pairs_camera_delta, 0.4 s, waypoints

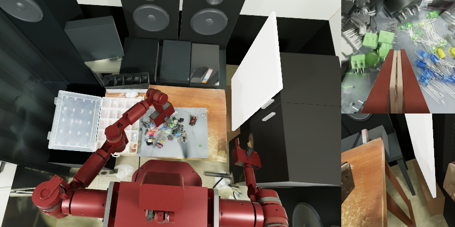R 402 161 1221, 6 -76 65, 92 28 25, 74. L -18 64 1336, 29 59 76, -72 65 -23, 0. Camera 1311, 1 -32 -95

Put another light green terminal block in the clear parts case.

R: rotation rx=-0.1 ry=+0.0 rz=+0.0 | L: position x=-4 y=-7 z=+2 rotation rx=+0.2 ry=-0.2 rz=+0.1
